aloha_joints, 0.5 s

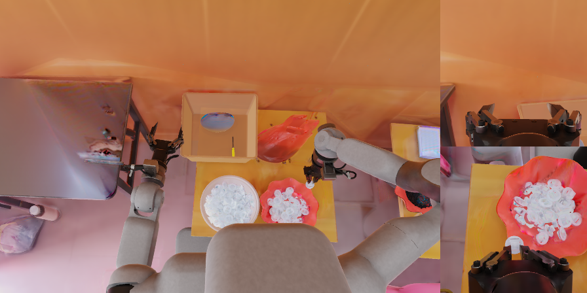R joints 37 36 -108 94 -33 46 -39, 355 -335 126, -20 -4 -98, -3 100 -3, 13. L joints 76 -73 -27 -116 -17 23 -2, 539 207 279, 96 -15 -26, -15 -99 1, 88. Camera 80 26 1328, 34 0 -94, -1 -100 0
[1.328, -1.276, -0.469, -2.022, -0.299, 0.398, -0.031, 1.00, 0.645, 0.628, -1.890, 1.642, -0.577, 0.808, -0.686, 0.15]

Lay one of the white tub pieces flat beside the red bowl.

[1.328, -1.276, -0.469, -2.022, -0.299, 0.398, -0.031, 1.00, 0.704, 0.879, -2.304, 1.363, -0.743, 0.813, -0.076, 0.00]
